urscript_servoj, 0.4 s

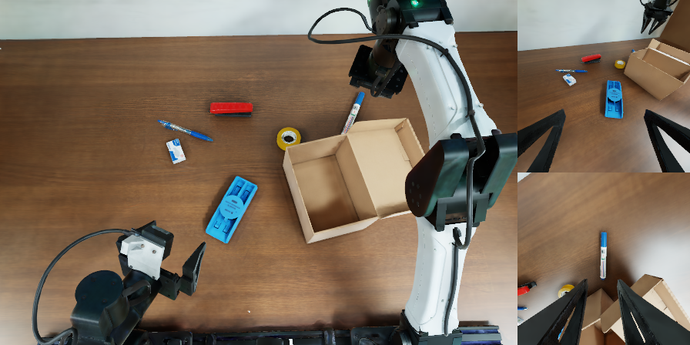R joints 4 136 133 -77 5 30, 502 -218 140, 18 -6 -98, -43 -90 -2, 41. L joints -12 1 9 -34 14 2, 192 166 147, 80 -41 -43, -42 -91 8, 98. Camera 70 29 791, 35 -2 -94, -2 -100 1
servoj([0.0773, 2.3714, 2.3219, -1.3416, 0.0796, 0.5266]) # right
rq_move(150) # right
servoj([-0.2096, 0.0209, 0.1639, -0.5918, 0.2386, 0.0353]) # left
rq_move(0) # left

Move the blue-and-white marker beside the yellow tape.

servoj([0.0760, 2.5114, 2.3886, -1.3219, 0.0949, 0.5486]) # right
